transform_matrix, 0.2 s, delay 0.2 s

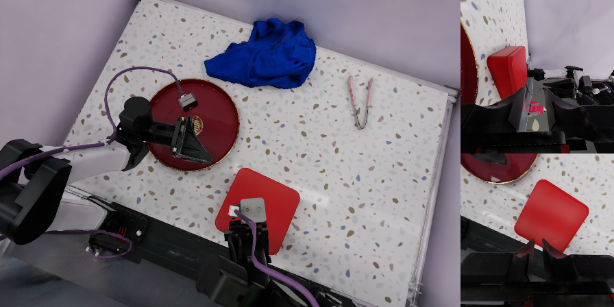R 120 -48 174, 61 26 -75, 42 -91 2, 18. L 250 98 141, 17 -98 -9, -2 -10 99, 41. Camera 153 0 757, 20 8 -98, 35 -94 0
right matrix: 0.675 0.416 0.609 0.120 0.323 -0.909 0.264 -0.048 0.664 0.019 -0.748 0.174; gripper: 0.018
left matrix: 0.986 -0.019 0.165 0.250 0.163 -0.098 -0.982 0.098 0.035 0.995 -0.094 0.141; gripper: 0.041

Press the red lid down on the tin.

right matrix: 0.832 0.518 0.198 0.219 0.488 -0.854 0.180 -0.016 0.262 -0.053 -0.964 0.132; gripper: 0.000
left matrix: 0.993 0.034 0.112 0.238 0.115 -0.098 -0.989 0.113 -0.023 0.995 -0.101 0.147; gripper: 0.045
